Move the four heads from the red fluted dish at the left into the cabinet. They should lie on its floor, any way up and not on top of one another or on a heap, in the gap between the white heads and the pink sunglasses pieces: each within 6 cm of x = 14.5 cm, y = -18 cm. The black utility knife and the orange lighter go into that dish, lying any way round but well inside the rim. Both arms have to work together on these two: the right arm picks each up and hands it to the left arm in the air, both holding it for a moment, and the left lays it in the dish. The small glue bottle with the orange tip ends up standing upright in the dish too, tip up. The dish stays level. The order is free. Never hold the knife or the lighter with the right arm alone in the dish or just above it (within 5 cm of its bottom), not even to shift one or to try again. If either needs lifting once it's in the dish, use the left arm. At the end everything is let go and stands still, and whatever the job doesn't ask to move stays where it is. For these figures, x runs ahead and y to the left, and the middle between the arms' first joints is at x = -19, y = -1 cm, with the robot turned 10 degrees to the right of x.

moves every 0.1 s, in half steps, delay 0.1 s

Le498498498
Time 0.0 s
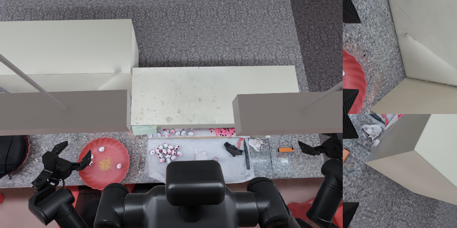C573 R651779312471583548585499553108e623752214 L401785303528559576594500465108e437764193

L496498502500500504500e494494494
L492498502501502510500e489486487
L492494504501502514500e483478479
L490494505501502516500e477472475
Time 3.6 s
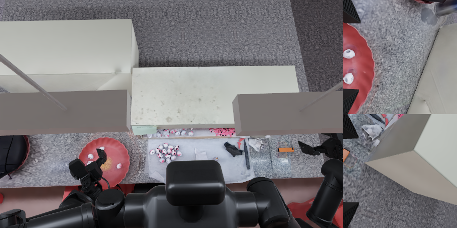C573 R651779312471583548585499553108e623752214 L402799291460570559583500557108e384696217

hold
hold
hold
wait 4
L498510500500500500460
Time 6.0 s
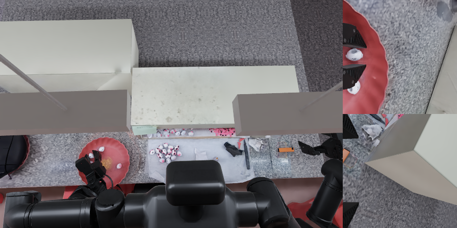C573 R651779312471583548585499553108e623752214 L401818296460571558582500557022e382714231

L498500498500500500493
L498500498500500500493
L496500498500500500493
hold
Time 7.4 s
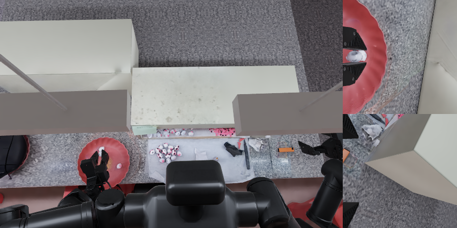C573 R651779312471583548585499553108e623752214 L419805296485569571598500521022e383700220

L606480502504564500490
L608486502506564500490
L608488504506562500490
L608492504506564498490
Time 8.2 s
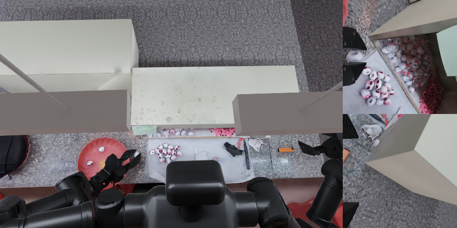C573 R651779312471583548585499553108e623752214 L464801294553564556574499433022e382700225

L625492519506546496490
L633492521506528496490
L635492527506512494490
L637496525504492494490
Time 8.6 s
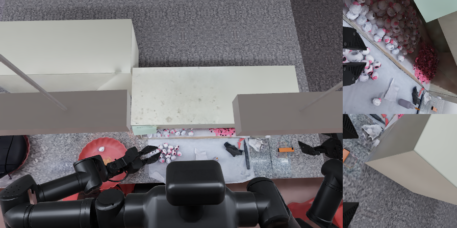C573 R651779312471583548585499553108e623752214 L489801298567561543554500416022e383715238

L635500529502480496490
L637500525502474494490
L630504533502470494490
L620510549502460496490
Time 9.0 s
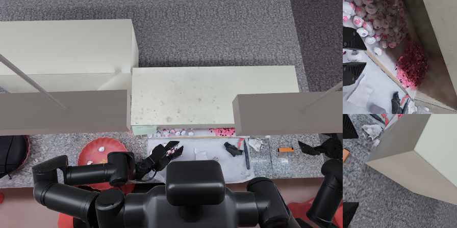C573 R651779312471583548585499553108e623752214 L518802306558558557570500428022e397741260

L610508568504452496490
L597508585506444494490
L581510599506438494490
L563518592504446496490
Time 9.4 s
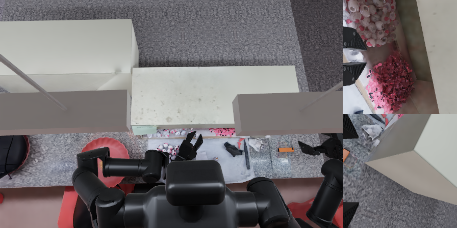C573 R651779312471583548585499553108e623752214 L537804323532554578592500462022e425762270

L551522585504454496490
L527536564504472500490
L516548543502490500490e545520480
L501546526e517514479
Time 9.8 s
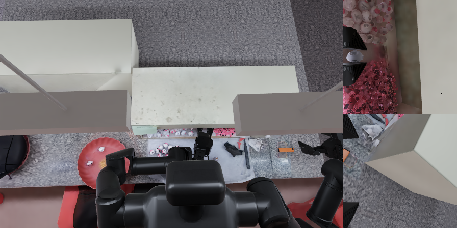C573 R651779312471583548585499553108e623752214 L545810336517551585598500481022e445770270

L499534512
L502514506500498500514
L502502502500498500509
L502500500498500500507
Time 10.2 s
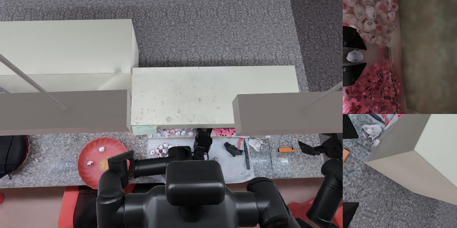C573 R651779312471583548585499553108e623752214 L544814338515551585598500482027e447772268

hold
L502496502
L500494502
L500496502
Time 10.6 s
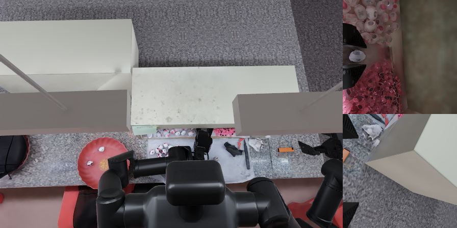C573 R651779312471583548585499553108e623752214 L545815338515552584598500482030e447772268

hold
hold
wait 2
L497478488
L495454476500502500500
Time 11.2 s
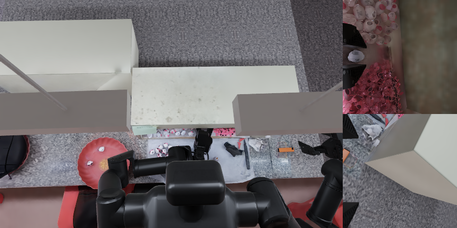C573 R651779312471583548585499553108e623752214 L544813337515552584598500482030e443771268

L479450443498524500500
L459460416496544500500
L434474396494558504500
L432472386494564502500
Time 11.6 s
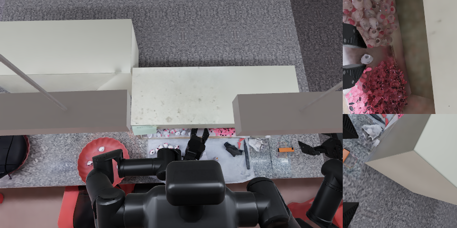C573 R651779312471583548585499553108e623752214 L537806322537555575590500456030e424762267

L407476399496560504509
L395480412496554504509
L379482437498544504508
L370484455498536504500
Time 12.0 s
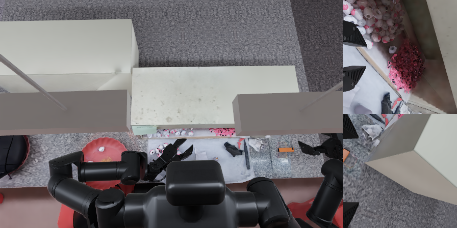C573 R651779312471583548585499553108e623752214 L516802304562558553565499424038e395738257

L364488467498532506500
L363490471498530506500
L361496474498526508500
L357502480495524512500
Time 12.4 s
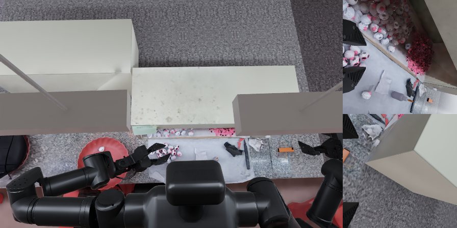C573 R651779312471583548585499553108e623752214 L490800296571561535545499411039e382714238

L357504484495522518500
L356506488495518522500
L358508488495518522500
L358510490495516524500
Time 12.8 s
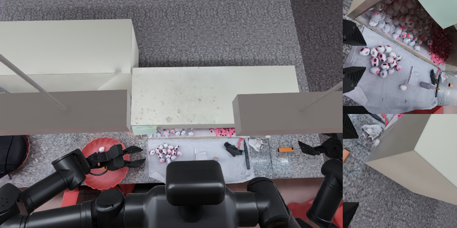C573 R651779312471583548585499553108e623752214 L465800291568570522531499405039e382701227

L356512490497516526500
L356510488497518526500
L356514488497518526500
L356518488497518526500
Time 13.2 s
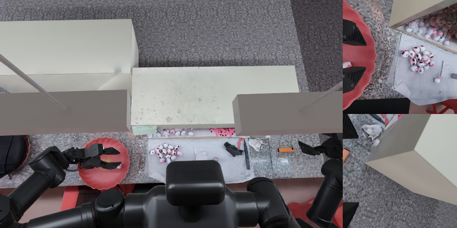C573 R651779312471583548585499553108e623752214 L433803287556583509516500401039e383695223

L359520486497518526500
L359522486499518524500
L390520490499514518500e498516504
L416516491499510514500e498516504
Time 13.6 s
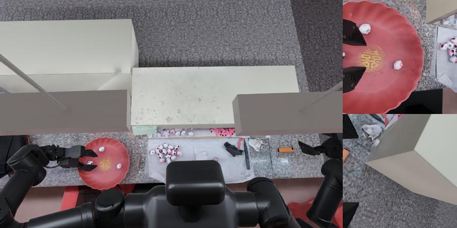C573 R651779312471583548585499553108e623752214 L409806285543590502504500400039e383695223

L460508498502506506500
L486504499
hold
hold
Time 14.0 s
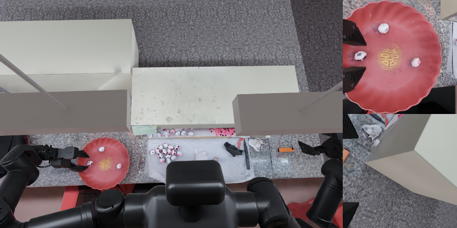C573 R651779312471583548585499553108e623752214 L401807284539592501501500400039e382697224

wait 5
L502520500
L506538500
L508544496
L506540494
L504534496
